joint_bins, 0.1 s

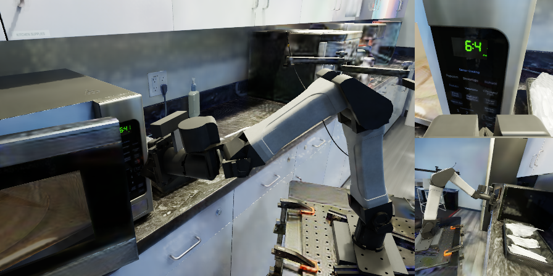R joints 23 108 72 26 35 6, 533 120 162, 96 -22 -15, -22 -97 0, 0. Camera 227 605 503, 27 -87 -41, -96 -29 -1

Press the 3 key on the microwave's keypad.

128 129 130 128 128 128 0
